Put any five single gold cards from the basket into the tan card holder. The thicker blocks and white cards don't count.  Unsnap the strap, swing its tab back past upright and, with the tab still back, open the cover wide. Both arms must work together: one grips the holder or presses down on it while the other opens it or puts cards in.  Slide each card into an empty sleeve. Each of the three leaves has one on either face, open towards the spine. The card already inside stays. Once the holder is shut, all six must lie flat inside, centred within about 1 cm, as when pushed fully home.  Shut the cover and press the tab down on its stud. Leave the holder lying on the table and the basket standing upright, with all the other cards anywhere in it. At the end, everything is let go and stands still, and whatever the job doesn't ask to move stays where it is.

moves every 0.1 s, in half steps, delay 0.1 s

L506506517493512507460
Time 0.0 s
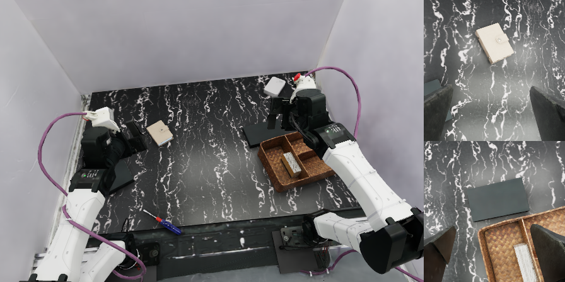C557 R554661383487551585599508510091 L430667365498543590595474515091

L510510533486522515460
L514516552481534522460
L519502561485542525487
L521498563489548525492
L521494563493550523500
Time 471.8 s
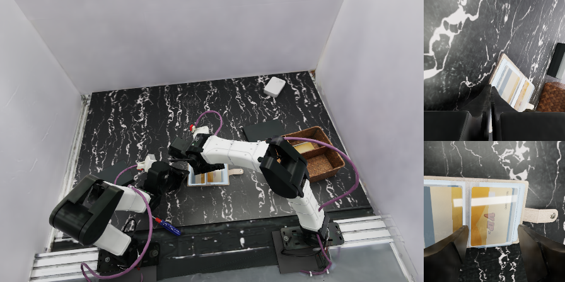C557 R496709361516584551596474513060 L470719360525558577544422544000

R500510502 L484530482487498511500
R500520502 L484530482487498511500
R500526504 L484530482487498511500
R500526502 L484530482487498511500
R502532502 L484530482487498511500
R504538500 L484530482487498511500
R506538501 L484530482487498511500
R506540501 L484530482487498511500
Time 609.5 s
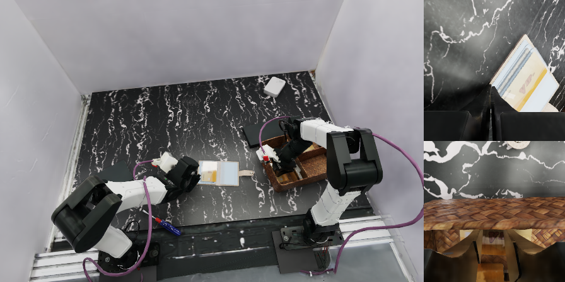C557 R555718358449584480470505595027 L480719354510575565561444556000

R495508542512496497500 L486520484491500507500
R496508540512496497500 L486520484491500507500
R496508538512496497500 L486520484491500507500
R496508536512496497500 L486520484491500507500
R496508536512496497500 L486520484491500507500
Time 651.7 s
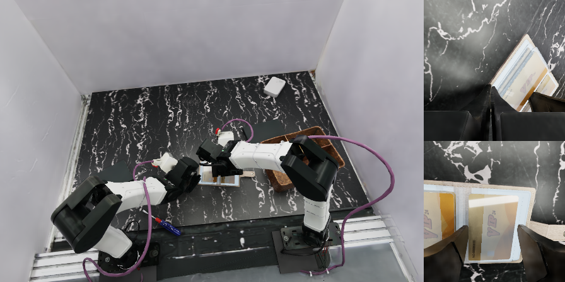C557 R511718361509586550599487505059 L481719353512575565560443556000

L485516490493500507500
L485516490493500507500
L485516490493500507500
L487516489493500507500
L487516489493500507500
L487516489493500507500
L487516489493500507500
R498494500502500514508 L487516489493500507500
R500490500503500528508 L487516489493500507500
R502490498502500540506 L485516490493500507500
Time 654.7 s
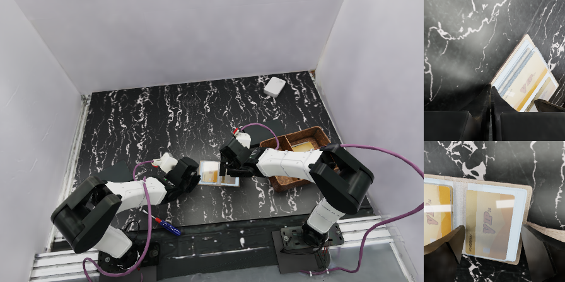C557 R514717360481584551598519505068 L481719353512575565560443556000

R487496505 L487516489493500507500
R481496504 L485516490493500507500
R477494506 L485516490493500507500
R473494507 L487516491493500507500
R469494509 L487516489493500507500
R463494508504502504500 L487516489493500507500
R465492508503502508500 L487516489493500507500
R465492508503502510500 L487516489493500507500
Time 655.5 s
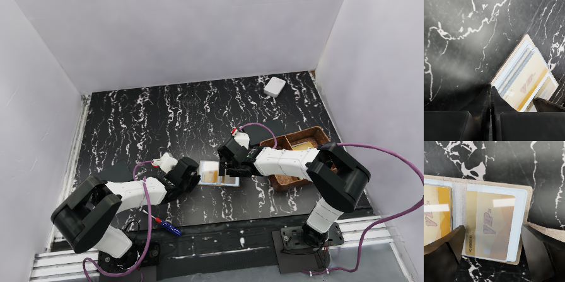C557 R513717360484585550599516504068 L481719353512575565560443556000

R467490508503502512500 L487516489493500507500
R467490508503502512500 L485516490493500507500
R467490508503502512500 L485516490493500507500
R467490508503502512500 L487516491493500507500
R467490508503502512500 L487516489493500507500
R467490508503502512500 L487516489493500507500
R467490508503502512500 L487516489493500507500
R467490508503502510500 L487516489493500507500
R467490508503502510500 L487516489493500507500
R467490508503502512500 L485516490493500507500
R465490508503502512500 L485516490493500507500
R465490508503502512500 L485516490493500507500
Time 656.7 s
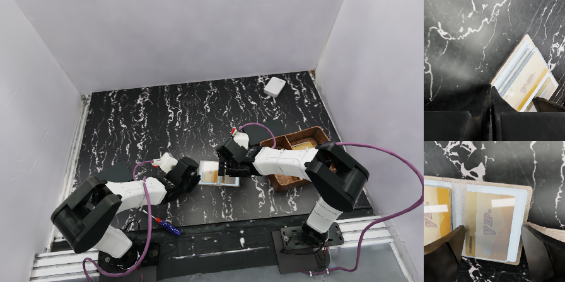C557 R513717360485585551599515504068 L481719353512575565560443556000

R471490507503502512500 L487516489493500507500
R477490508503500512500 L487516489493500507500
R483490506503500512500 L489516489493500507500
R489490507503502512500 L487516489493500507500
R489488507503502512500 L487516489493500507500
R489486505503500512500 L485516490493500507500
R490486503503500510500 L485516490493500507500
R490486503503500510500 L487516489493500507500
R488488503503500510500 L487516489493500507500
R490488503503500510500 L487516489493500507500
R490488503503500510500 L485516490493500507500
R490488503503500510500 L487516489493500507500
R488488503503500508500 L487516489493500507500
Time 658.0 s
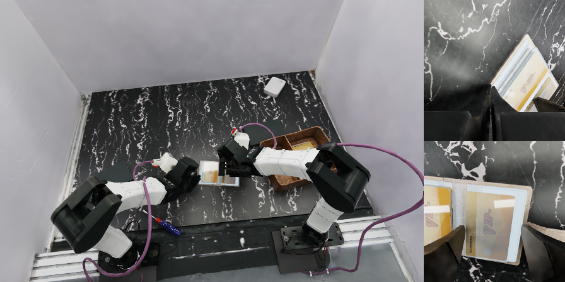C557 R513717360484584551599517504068 L481719353512575565560443556000

R490490503501500506500 L487516489493500507500
R500494500 L485516490493500507500
R506496499 L487516491493500507500
R508496499 L487516489493500507500
R508498499 L487516489493500507500
R508498499 L487516489493500507500
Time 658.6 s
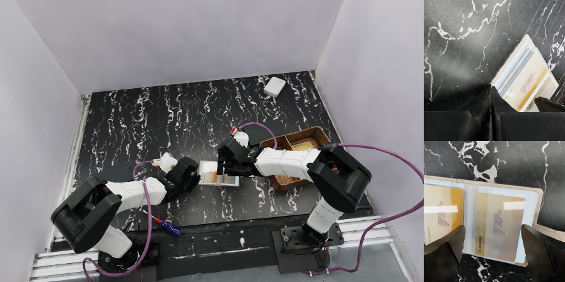C557 R511716360479583551597522505068 L481719353512575565560443556000

R506500499 L487516491493500507500
R506502499 L487516489493500507500
R506502499 L487516491493500507500
L487516491493500507500
L487516491493500507500
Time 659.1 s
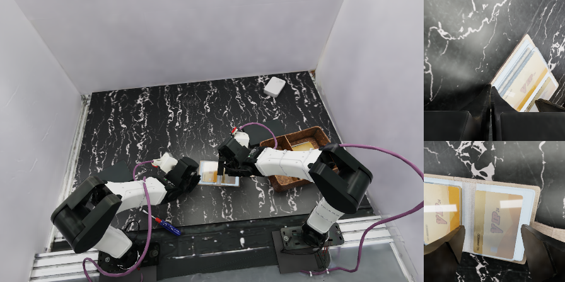C557 R512716360480584551598521504068 L481719353512575565560443556000

L487516489493500507500
R500498504 L487516489493500507500
R500498504 L487516491493500507500
R500498504 L487516491493500507500
R498498504 L487516491493500507500
R498498504 L487516489493500507500
R498498504 L487516489493500507500
R494498503 L487516491493500507500
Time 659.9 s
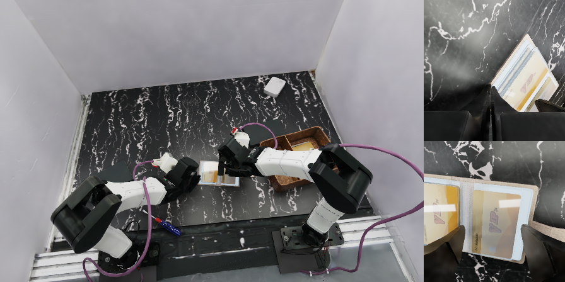C557 R512716360481584551598520504068 L481719353512575565560443556000

R490500503 L487516491493500507500
R486500502 L487516491493500507500
R484502502 L487516489493500507500
R488506503 L487516489493500507500
R492510499 L487516491493500507500
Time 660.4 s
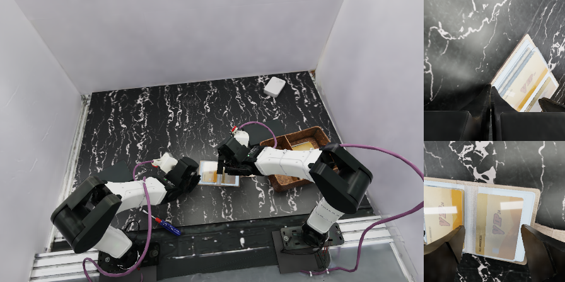C557 R511714361480583552598521504068 L481719353512576565560443556000

R494514497 L487516491493500507500
R494514495 L487516491493500507500
R494514495 L487516491493500507500
R494512495 L487516491493500507500
R494512495 L487516489493500507500
R494506495 L487516489493500507500
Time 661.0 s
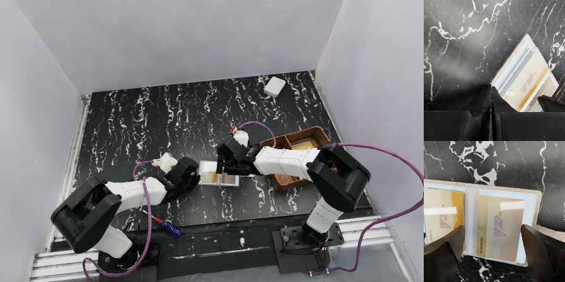C557 R511715361481583552598520503068 L481719353512576565560443556000

R496506496 L487516489493500507500
R496506496 L487516491493500507500
R498506496 L487516491493500507500
R498506496 L487516491495500508500
R498504496 L487516491493500507500
R498506496 L487516491493500507500
R498504496 L487516491493500507500
R498504496 L487516491493500507500
R498504496 L487516491495500508500
R498504496 L487516491493500507500
R498504498 L487516489493500507500
R498504498 L487516491493500507500
R500504496 L487516491493500507500
R498504496 L487516491493500507500
R498504496 L487516491493500507500
R500504498 L489516489493500507500
R500504498 L489516489493500507500
R498504496 L487516491493500507500
R498504496 L487516491493500507500
R504504496 L487516491493500507500
R510504497 L487516491493500507500
R515504496 L487516491493500507500
R519504496 L487516491493500507500
R517506496 L487516489493500507500
R515508496 L487516491493500507500
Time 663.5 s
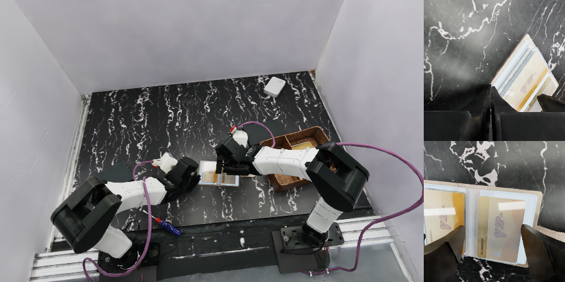C557 R510715361481583553598520503068 L481719353512576565560443556000

R513510493 L487516491493500507500
R513510495 L487516491493500507500
R513510495 L489516489493500507500
R513510495 L489516489493500507500
R513510495 L487516491493500507500
R513510495 L485516490493500507500
R513510495 L487516491493500507500
R513510495 L487516489493500507500
R513510495 L487516489493500507500
R513510495 L487516491493500507500
R513510495 L487516491493500507500
R513510495 L487516491493500507500
R513510495 L487516491493500507500
R513510495 L487516491493500507500
R513510495 L487516489493500507500
R513506495 L489516489493500507500
R513500495 L489516489493500507500
R513496495 L487516491493500507500
R513490495 L485516490493500507500
R513490495 L487516491493500507500
R513492495 L487516491493500507500
R513496495 L487516491493500507500
R513498495 L487516491493500507500
R513502495 L487516491493500507500
R513504495 L489516489493500507500
R513508495 L487516489493500507500
R513510495 L489516489493500507500
R513510495 L487516491493500507500
R513510495 L487516491493500507500
R513510495 L485516490495500508500
R513510495 L487516491493500507500
R513510495 L487516491493500507500
R513510495 L487516491493500507500
R513510495 L487516491493500507500
R513510495 L487516491493500507500
R513510495 L487516491493500507500
R513510495 L487516491493500507500
R513510495 L489516489493500507500
R513510495 L487516489493500507500
R513510495 L487516489493500507500
R513510495 L487516491493500507500
R511500495 L487516491493500507500
R506492497 L487516491493500507500
R504484496 L487516491493500507500
R500474496 L487516491493500507500
R502474496 L487516491493500507500
R502476498 L487516491493500507500
R512480501 L489516489493500507500
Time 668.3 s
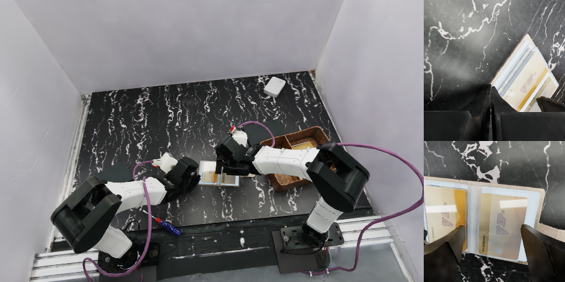C557 R510715360481584551598520504068 L481719353512576565560443556000

R516480504 L489516489495500508500
R520480504 L487516491493500507500
R521480506 L485516490493500507500
R519480506 L487516491495500508500
R518486504 L489516491495500508500
R516490502 L487516491493500507500
R516494504 L485516492495500508500
R516498504 L487516493495500508500
R515498506 L487516491493500507500
R516498504 L487516491495500508500
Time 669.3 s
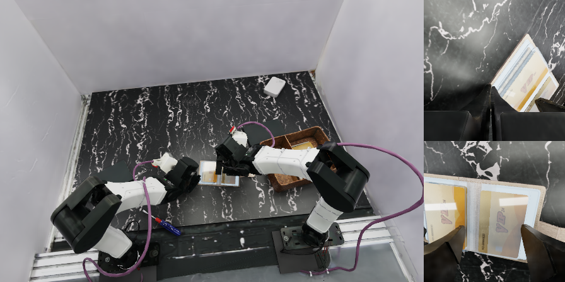C557 R510715360480585550598520504068 L481719353512576564560443556000

R515498506 L487516491495500508500
R515498506 L487516491493500507500
R517498506 L487516491495500508500
R517498506 L487516491493500507500
R516498504 L487516491493500507500
R514498504 L487516493495500508500
R512498503 L487516491495500508500
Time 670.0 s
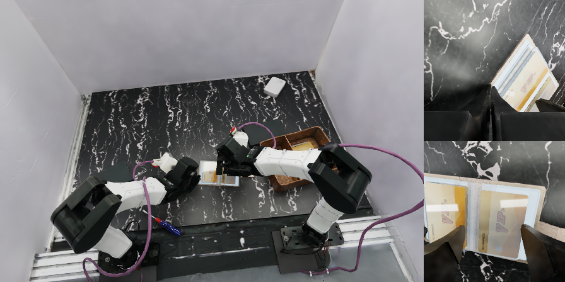C557 R510715360479583551597522504068 L481719353512576564560443556000

R512500501 L487516491495500508500
R510500501 L487516491493500507500
R508498499 L485516492495498508500
R506498499 L487516491495500508500
R500494502 L487516491495500508500
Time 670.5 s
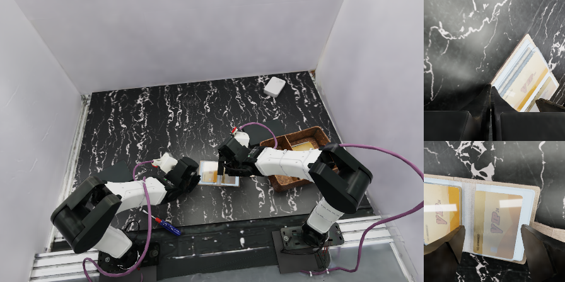C557 R512716360480584550598520504068 L481719353512576564560443556000

R497490506 L487516493495498508500
R495490506 L487516493495498508500
R493490505 L487516493495498508500
R493490505 L487516493495498508500
R493490505 L487516493495498508500
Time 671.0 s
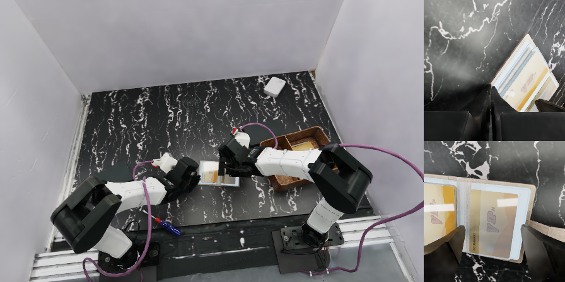C557 R513716360482584550598519504068 L481719353512576564560443556000

R491490505 L487516493495500508500
R492492503 L487516493495498508500
R489492505 L487516493495498508500
R489494505 L487516493495498508500
R489496505 L487516493495500508500
R492500503 L485516492495498508500
R492502503 L487516493495500508500
R492502501 L487516493495500508500
R494502501 L487516493495498508500
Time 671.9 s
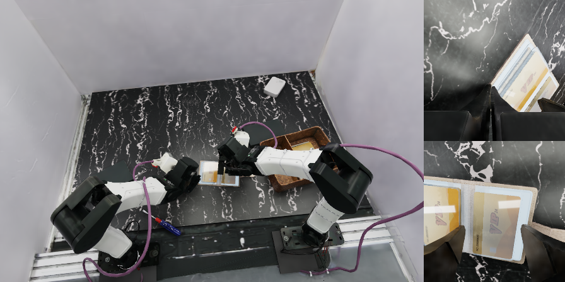C557 R512715360481584551598520504068 L481719353512576564560443556000

R494504501 L487516493495500508500
R494504499 L487516493495498508500
R494504499 L487516493495500508500
R494504499 L487516493495498508500
R496506500 L487516493495498508500
R496506498 L487516493495498508500
R498508498 L487516493495498508500
R498506498 L487516493495498508500
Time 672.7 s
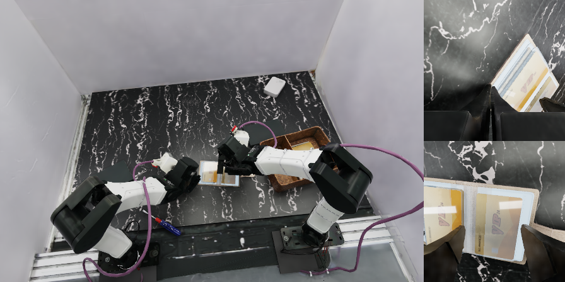C557 R511715361481584552598520504068 L481719353512576564560443556000

R498504498 L487516493495498508500
L487516493495500508500
L487516493495498508500
L487516493495498508500
L487516493495498508500
R500502502 L487516493495498508500
R500506502 L487516493495498508500
R500508500 L487516493495498508500
R502508500 L487516493495500508500
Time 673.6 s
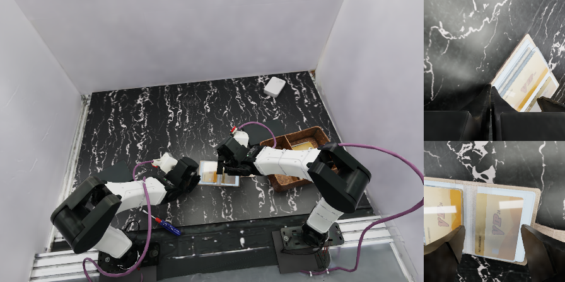C557 R511716361481584551598520503068 L481719353512576564560443556000

R502508498 L487516493495498508500
R504508498 L487516493495498508500
R504506498 L487516493495498508500
R504506498 L487516493495500508500
R504506498 L487516493495498508500
R504506498 L487516493495498508500
R504506498 L487516493495498508500
R504506498 L487516493495498508500
R504506496 L487516493495498508500
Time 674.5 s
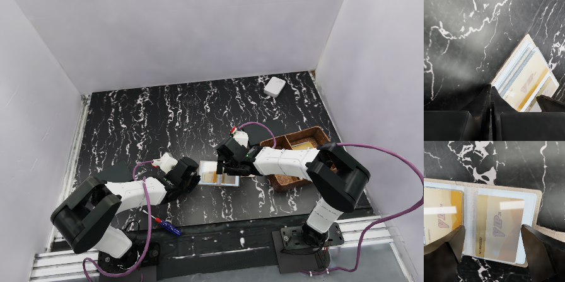C557 R511716361481583552598521503068 L481719353512576564561443556000

R504504496 L487516493495498508500
R504504496 L487516493495498508500
R504502496 L487516493495498508500
R502502496 L487516493495498508500
R502502496 L487516493495500508500
R502502498 L487516493495498508500
R502502498 L487516493495498508500
R502502498 L487516493495498508500
R502502498 L487516493495500508500
R502502498 L487516493495498508500
R502502496 L487516493495498508500
R500502498 L487516493495498508500
R498502498 L487516493495498508500
R494500497 L487516493495498508500
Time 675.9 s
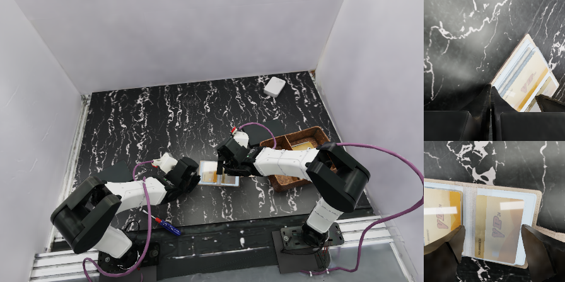C557 R511716361481583552598521503068 L481719353512576564561443556000

R492498499 L487516493495498508500
R490498499 L487516493495498508500
R488496499 L487516493495498508500
R486492500500500504500 L487516493495498508500
R486488500 L487516493495498508500
R486484500501500506500 L487516493495498508500
R486480500501500508500 L487516493495500508500
R486482500501500508500 L487516493495498508500
R486482500501500508500 L487516493495498508500
R486482500501500508500 L487516493495498508500
R486482500501500508500 L487516493495498508500
R486482500501500508500 L487516493495498508500
R486482500501500508500 L487516493495498508500
R486482500501500508500 L487516493495498508500
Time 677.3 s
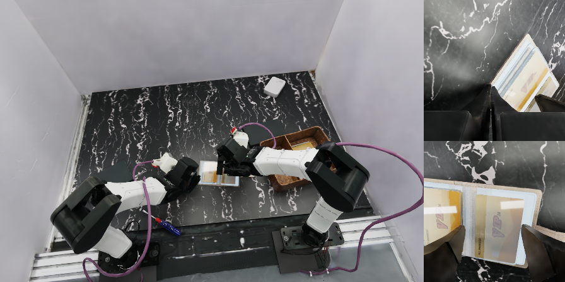C557 R511716361481584551598521503068 L481719353512576564561443556000

R488484501501498506500 L487516493495498508500
R490484503503498506500 L487516493495500508500
R490486503 L487516493495498508500
R490490503 L487516493495498508500
R490494503 L487516493495498508500
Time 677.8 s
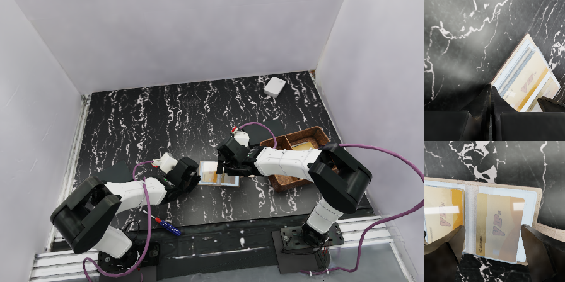C557 R511715360479583552597522503068 L481719353511576564561443556000

R492496503 L487516493495498508500
R492496503 L487516493495498508500
R492496503 L487516493495500508500
R494498503 L487516493495500508500
R496498504 L487516493495498508500
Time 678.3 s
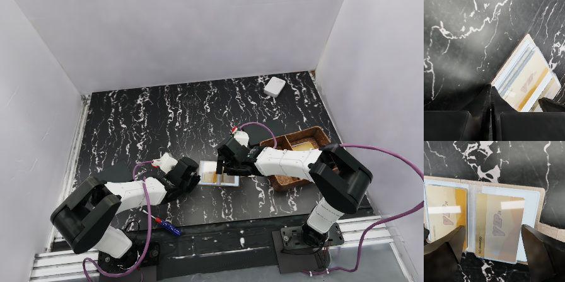C557 R510715360478583552597524503068 L481719353511576564561443556000

R500498504 L487516493495498508500
L487516493495500508500
R504502502 L487516493495500508500
R506502503 L487516493495498508500
R506502503 L487516493495498508500
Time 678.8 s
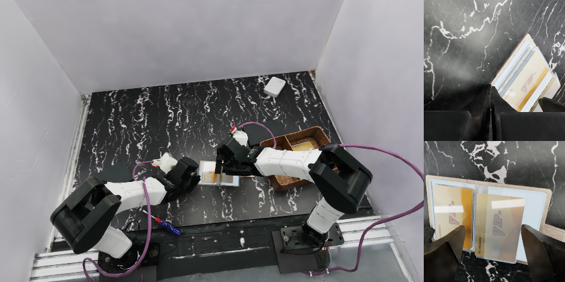C557 R509714361476582552597525504068 L481719353511576564561443556000

R506502501 L487516493495498508500
R506504501 L487516493495498508500
R508504501 L487516493495498508500
R508504501 L487516493495498508500
R508504501 L487516493495498508500
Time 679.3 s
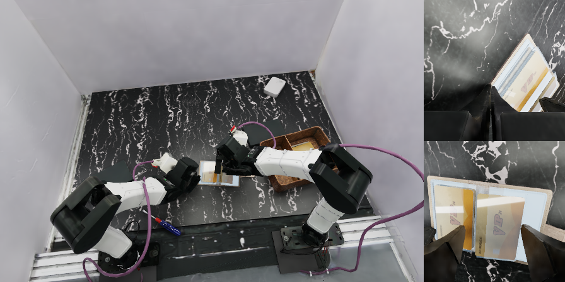C557 R508714361476582552597526504068 L481719353511576564561443556000

R508504501 L487516493495498508500
R508504501 L487516493495498508500
R512504499498502500500 L487516493495498508500
R514502500500502504500 L487516493495498508500
R514504500 L487516493495498508500
R513508495499500508500 L487516493495498508500
R511514495499500508500 L487516493495498508500
R509520493497500510500 L487516493495500508500
